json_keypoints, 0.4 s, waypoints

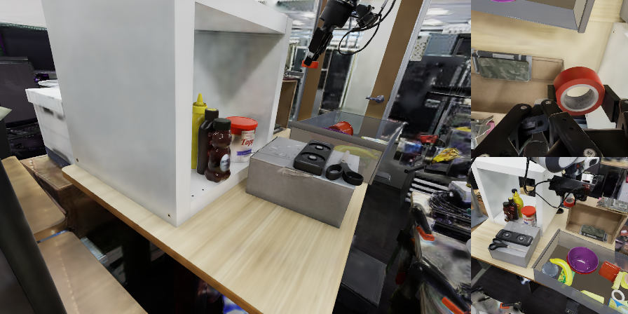R 538 -210 318, 32 -1 -95, -5 100 -2, 49. Camera 310 588 313, 46 -79 -40, -84 -54 10
{"arm": {"points": [500.3, -209.1, 432.0, 539.7, -244.5, 318.9, 536.5, -175.1, 317.4]}}

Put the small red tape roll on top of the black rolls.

{"arm": {"points": [575.0, -237.3, 448.7, 610.6, -249.0, 333.7, 608.5, -219.3, 333.9]}}
